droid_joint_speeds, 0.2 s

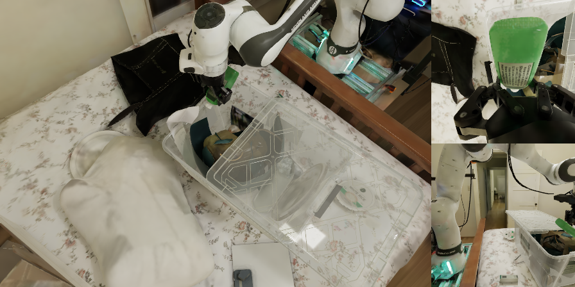R joints 6 20 -16 -100 2 116 -11, 622 -94 311, -6 -4 -100, -4 100 -4, 61. Camera 1008 339 1123, -30 -33 -89, -74 67 0

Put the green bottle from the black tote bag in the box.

[0.04, 0.05, 0.05, 0.04, 0.01, -0.11, 0.12, 0.77]
